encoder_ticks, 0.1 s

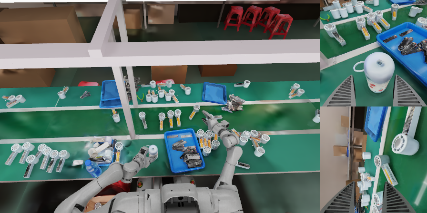R joints -65 -8 28 -106 117 -40 -54, 663 -301 153, 88 29 -38, -36 -12 -93, 64. L joints 101 68 -19 -159 -104 51 50, 369 132 109, 62 -30 -73, -45 -89 -2, 92. Camera -121 78 1242, 63 -2 -78, -2 -100 1
1306,1957,2366,838,3378,1597,1432,64,3197,2818,1829,236,863,2625,2612,92

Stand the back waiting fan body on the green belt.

1306,1957,2366,838,3378,1597,1432,65,3284,2754,1682,216,806,2701,2602,93
